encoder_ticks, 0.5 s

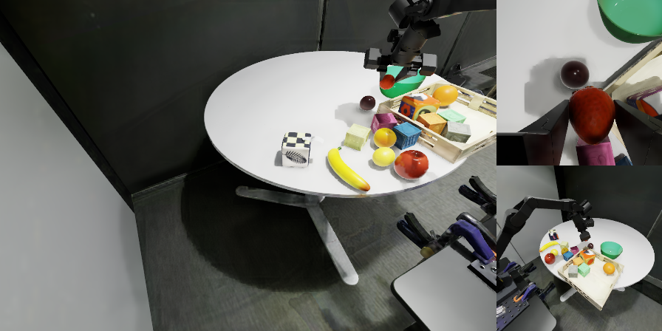R joints -12 137 123 -52 5 28, 547 -129 142, 37 -18 -91, -63 -77 -11, 36. Camera 42 543 527, 68 -22 -70, -41 -91 -10
1915,3611,3448,1455,2111,2368,36

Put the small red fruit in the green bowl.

1784,3701,3514,1677,2064,2090,0
